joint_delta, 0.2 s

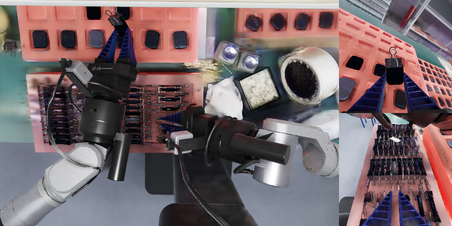R joints -35 -40 62 -125 -50 46 -105, 197 106 149, 0 81 -58, 100 1 0, 14. L joints 2 55 -38 -129 -41 44 -26, 412 200 197, 95 -14 -28, 3 -85 52, 34. Camera 368 92 788, -22 0 -97, 1 -100 0

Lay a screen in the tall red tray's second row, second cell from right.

R507503511512505493490486 L499502500500501499501486
